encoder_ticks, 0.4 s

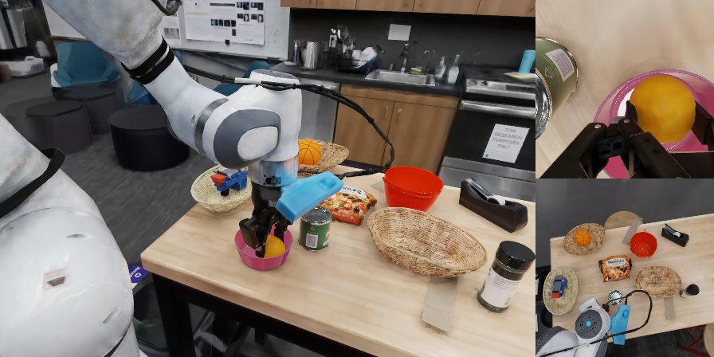R joints -21 -23 15 -165 11 144 -96, 338 -48 36, 0 0 -100, -98 18 0, 51. Camera -99 -320 482, 73 47 -49, 55 -84 2
1808,1785,2218,168,2175,3681,957,51

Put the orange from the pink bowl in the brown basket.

1806,1693,2204,196,2172,3559,950,10
